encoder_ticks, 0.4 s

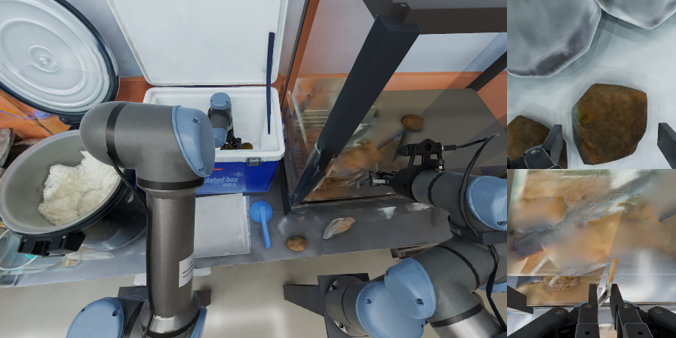R joints -72 -41 -150 -45 81 12, 329 -384 395, 58 2 -82, 3 -100 0, 13. L joints -98 -140 -90 -41 90 -164, 655 73 67, 0 0 -100, 43 90 0, 81. Camera 71 -1 942, 47 -5 -88, -5 -100 3
1223,1587,337,1538,2973,2184,13,929,460,1029,1582,3072,182,81

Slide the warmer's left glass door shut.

1336,1636,333,1472,2910,2280,13,929,460,1029,1582,3072,182,81
